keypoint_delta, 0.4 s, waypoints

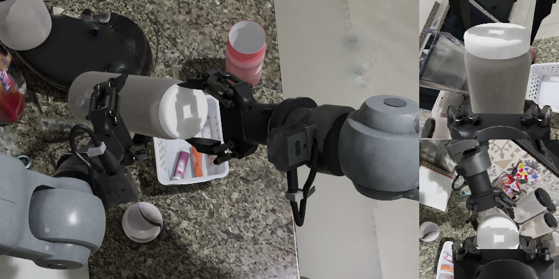R -32 796 310, -69 63 35, -12 -58 80, 76. L -108 879 363, 23 57 79, 34 71 -61, 84. Camera 1072, 0 95 32, 100 0 0

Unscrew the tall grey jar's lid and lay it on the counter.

R506494499497478534503523465 L501500500485470526514529475
